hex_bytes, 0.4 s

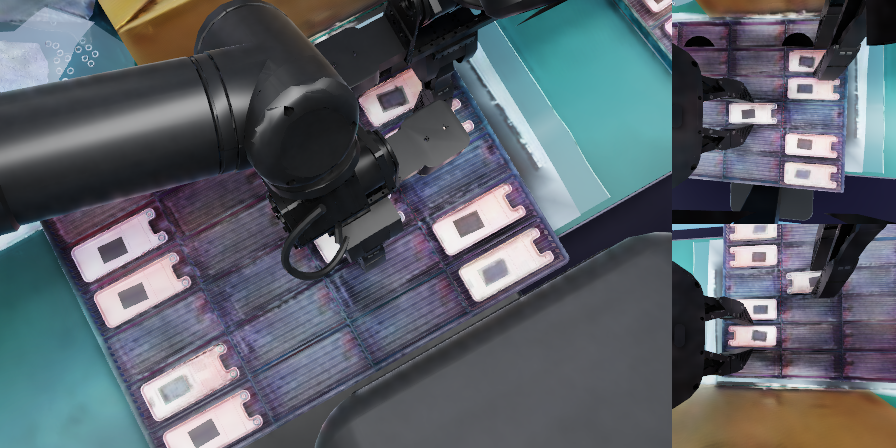R 88 730 279, 0 100 0, -48 0 88, 50. L 15 730 109, -1 100 2, 52 2 -86, 43. Camera 755, 0 99 16, 100 0 0

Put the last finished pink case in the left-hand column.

8017FF75F8077FD8098C070D7F07437E6805807B23
